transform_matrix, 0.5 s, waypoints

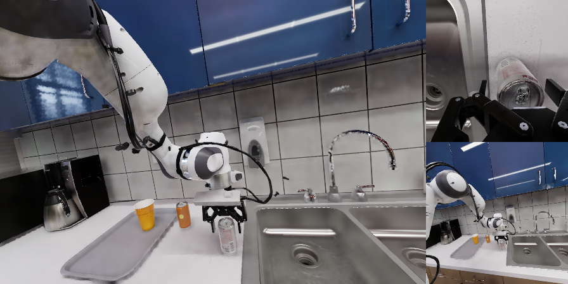R 541 -185 69, 0 0 -100, 0 100 0, 87. Camera 44 -309 431, 97 24 -9, 23 -96 -15
matrix: -1.000 0.005 -0.002 0.541 0.005 1.000 -0.002 -0.185 0.002 -0.002 -1.000 0.069; gripper: 0.087

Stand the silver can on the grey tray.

matrix: -1.000 0.000 -0.001 0.541 0.000 1.000 -0.001 -0.185 0.001 -0.001 -1.000 0.071
